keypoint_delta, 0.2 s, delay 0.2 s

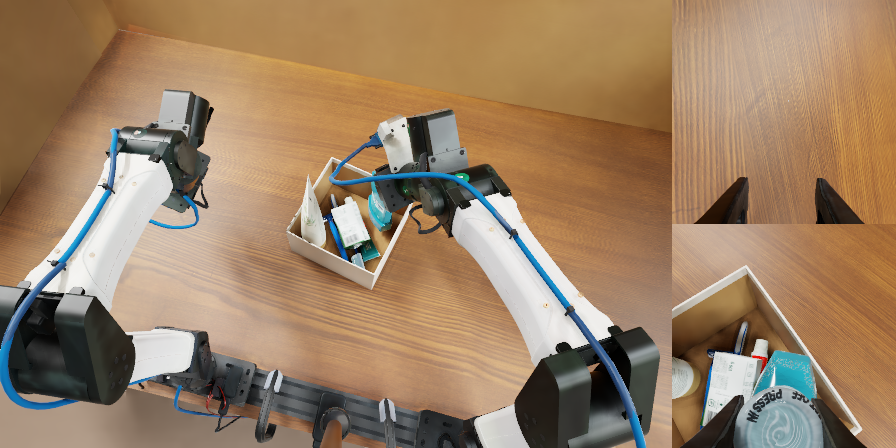R 86 641 382, -30 78 55, 88 0 48, 32. L -280 662 381, -36 87 33, 37 -20 91, 34. Camera 832, 0 91 42, 100 0 0

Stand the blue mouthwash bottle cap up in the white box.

R505520497507500503489501494 L500500500502500504499501496
